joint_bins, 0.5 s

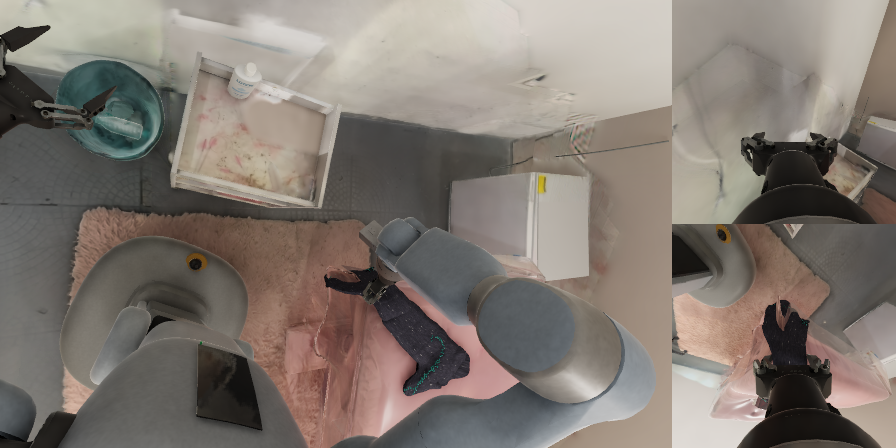R joints -114 -88 26 110 105 -39 -18, 283 -393 238, -32 -51 -80, 85 -52 0, 80. L joints 97 -61 -71 -133 -41 34 25, 418 323 403, 91 -29 -30, -30 -96 2, 103. Camera 268 131 1025, 14 -39 -91, 39 -83 41

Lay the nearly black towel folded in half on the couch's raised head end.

177 143 116 145 102 147 101 98 128 128 128 128 128 128 128 255
